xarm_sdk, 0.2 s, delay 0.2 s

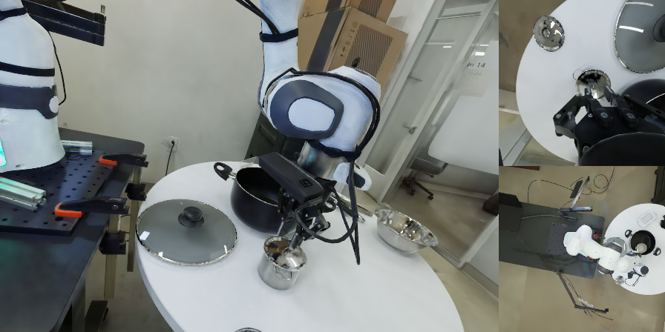R 540 -132 106, 0 2 -100, -30 95 2, 35. Camera 278 -511 411, 30 88 -37, 94 -20 28
arm.set_servo_cartesian([540.3, -131.6, 105.6, 178.8, 0.3, -162.7])
arm.set_gripper_position(344)

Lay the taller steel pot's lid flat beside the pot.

arm.set_servo_cartesian([544.1, -133.4, 83.4, 179.9, 0.2, -162.7])
arm.set_gripper_position(343)
